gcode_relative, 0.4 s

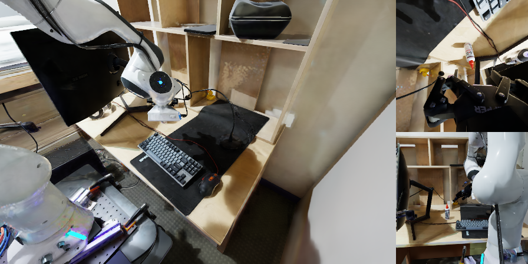R 576 102 195, 47 57 -68, -67 73 15, 88. Camera 95 -466 626, 62 44 -65, 58 -82 -1

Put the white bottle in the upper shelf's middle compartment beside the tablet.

G91 G1 X14.8 Y12.6 Z-17.0 A3.9 B-6.7 C7.0 S88.2
